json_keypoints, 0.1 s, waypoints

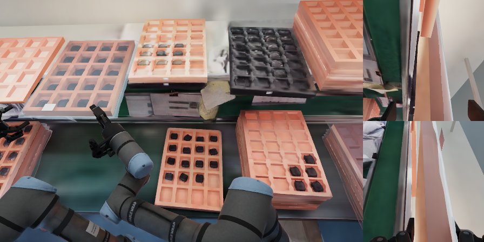R 558 389 524, 72 69 9, -8 -4 100, 46. L 550 688 516, 72 -69 8, 2 14 99, 88. Camera -4 1 1138, 64 7 -76, 5 -100 -5
{"right": {"points": [472.3, 305.6, 513.2, 561.0, 389.9, 490.8, 555.5, 387.5, 556.3]}, "left": {"points": [463.7, 769.9, 506.5, 551.7, 694.8, 569.1, 549.2, 680.2, 462.5]}}

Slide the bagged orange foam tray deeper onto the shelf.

{"right": {"points": [508.1, 308.6, 514.4, 593.4, 393.9, 512.2, 591.3, 393.0, 536.8]}, "left": {"points": [458.7, 777.8, 506.5, 547.0, 703.1, 569.0, 544.5, 688.3, 462.5]}}
